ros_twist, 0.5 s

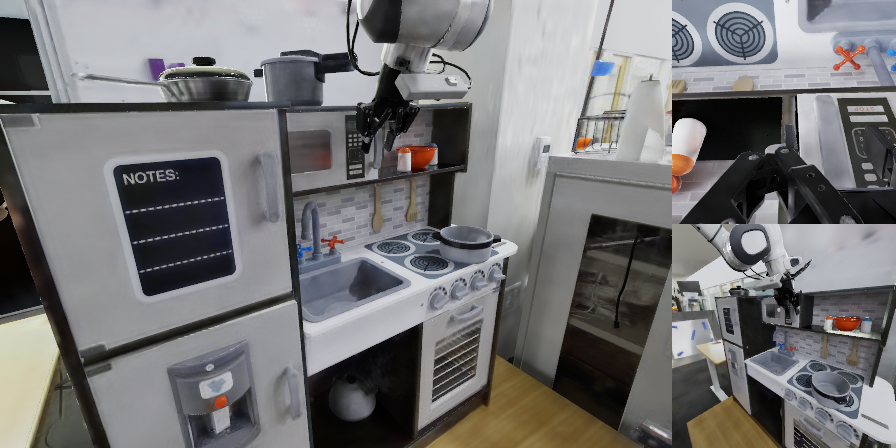R 706 -129 283, 48 -4 -88, 7 100 -1, 54. Camera 157 332 342, 80 -51 -30, -55 -84 -4

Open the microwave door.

twist: {linear: {x: 0.000, y: 0.000, z: 0.001}, angular: {x: 0.00, y: 0.00, z: 0.00}}
gripper: {position: 0.050}
